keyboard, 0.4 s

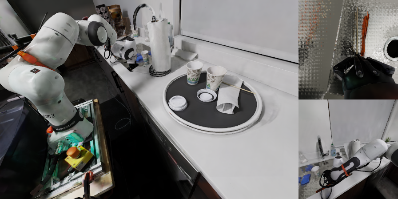R -256 611 1082, -18 97 18, 74 1 67, 4. Camera 477, -10 68 73, 99 15 0

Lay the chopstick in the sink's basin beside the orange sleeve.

> w1 x4
